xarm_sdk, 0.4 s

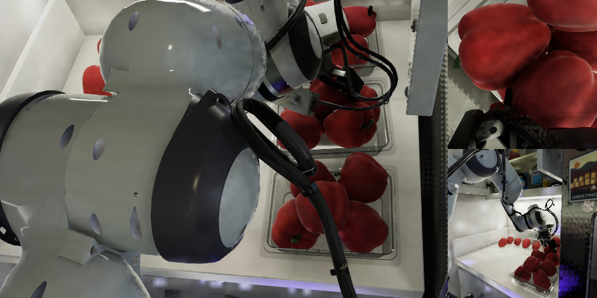R 603 -249 97, 17 -36 -92, 63 75 -18, 80. Camera -34 -200 848, 57 18 -80, 1 -98 -21
arm.set_servo_cartesian([603.1, -249.0, 97.2, -169.1, 20.6, 143.7])
arm.set_gripper_position(775)

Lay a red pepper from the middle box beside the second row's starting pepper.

arm.set_servo_cartesian([597.6, -247.7, 100.4, -168.7, 21.3, 143.4])
arm.set_gripper_position(383)
